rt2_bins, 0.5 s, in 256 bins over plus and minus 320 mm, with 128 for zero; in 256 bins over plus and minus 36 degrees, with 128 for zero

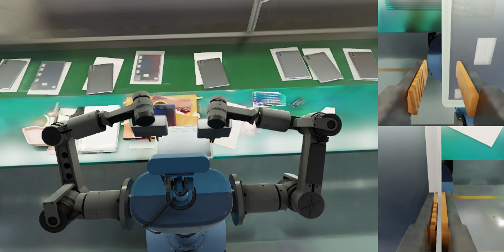R 289 -137 230, -1 0 -100, 0 -100 0, 3. L 289 119 267, 0 0 -100, 0 -100 0, 25. Camera -167 -20 1159, 50 -2 -87, -4 -100 -1

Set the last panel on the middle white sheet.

0 128 128 128 128 128 127 255 127 127 113 128 128 129 180
